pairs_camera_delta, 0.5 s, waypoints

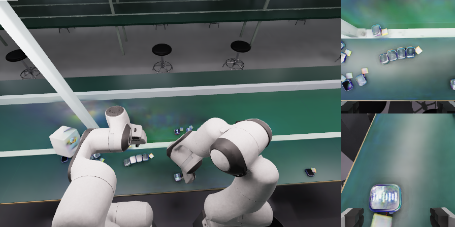R 63 355 1063, -37 67 64, -25 -74 63, 69. L -221 166 888, -1 63 78, 100 -3 4, 78. Camera 1107, -1 -63 -78

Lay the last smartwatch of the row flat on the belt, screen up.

R: position x=+10 y=+10 z=-15 rotation rx=+1.3 ry=+0.1 rz=-0.3 grip=-1
